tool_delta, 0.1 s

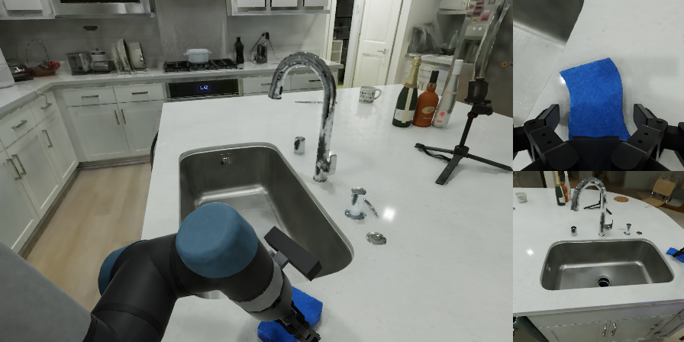R 49 459 300, 35 90 27, 61 0 -79, 85. Camera 487, -1 49 87, 100 2 0

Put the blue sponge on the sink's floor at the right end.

R501500503500500500499
